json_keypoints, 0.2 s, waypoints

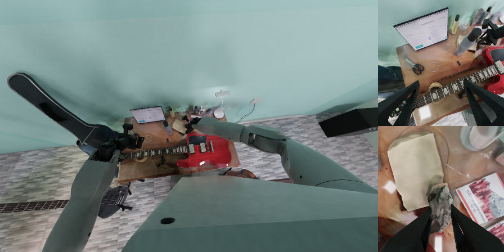R 529 35 23, 24 24 -94, 71 -70 0, 37. L 366 378 275, 55 -15 -82, -26 -97 0, 90. Base. Head 0 66. Camera 161 64 919, 39 -3 -92, -4 -100 1
{"right": {"points": [500.6, 6.4, 136.2, 509.0, 55.1, 23.2, 549.1, 15.3, 23.2]}, "left": {"points": [299.6, 395.6, 373.8, 351.4, 324.6, 275.4, 379.9, 430.4, 275.1]}, "base": [0.0, 0.0, 0.000], "head": [0.000, 1.146]}

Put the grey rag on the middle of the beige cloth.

{"right": {"points": [496.7, 11.1, 154.5, 517.1, 47.5, 41.5, 531.3, 33.5, 41.3]}, "left": {"points": [299.8, 395.6, 373.9, 351.5, 324.8, 275.4, 379.9, 430.4, 275.1]}}
